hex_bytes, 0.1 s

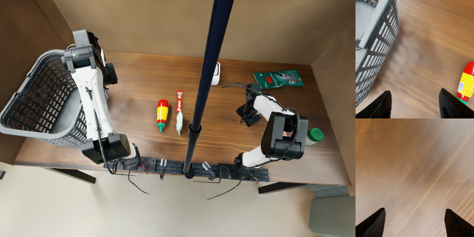R 380 815 429, 22 97 13, 49 1 -87, 62. L -271 554 455, -15 89 44, 94 0 33, 46. Camera 881, 2 88 47, 100 -2 0

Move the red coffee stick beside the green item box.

7D87A57F18118037B96708008008008008008008CB
